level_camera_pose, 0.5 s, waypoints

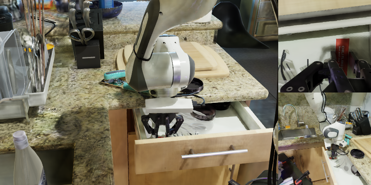R 73 613 777, 0 99 -13, -100 -1 -1, 25. Camera 502, 0 49 87, 100 0 0
R518653444500599487400499499025

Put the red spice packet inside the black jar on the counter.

R520644444500599486400500499000
